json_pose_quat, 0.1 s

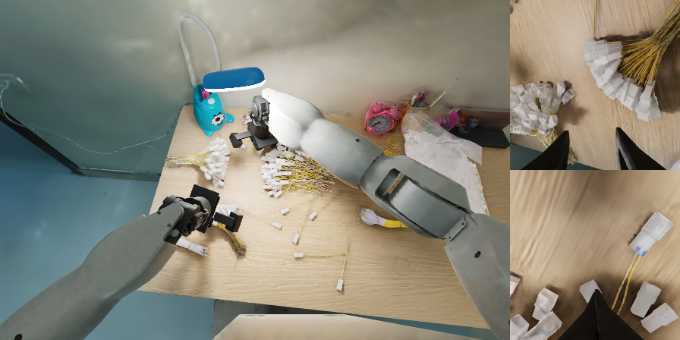R 624 45 21, -3 9 -100, 93 37 0, 0. L 390 186 105, 42 -9 -90, -84 34 -42, 38. Base. Head 0 63. Camera 161 58 762, 45 0 -89, 0 -100 0
{"right": {"position": [0.624, 0.045, 0.021], "rotation": [0.038, -0.561, -0.826, -0.028], "gripper": 0.000}, "left": {"position": [0.390, 0.186, 0.105], "rotation": [0.152, -0.554, 0.803, -0.159], "gripper": 0.038}, "base": [0.000, 0.000, 0.000], "head": [0.000, 1.100]}

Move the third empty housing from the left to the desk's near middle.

{"right": {"position": [0.622, 0.051, 0.022]}}
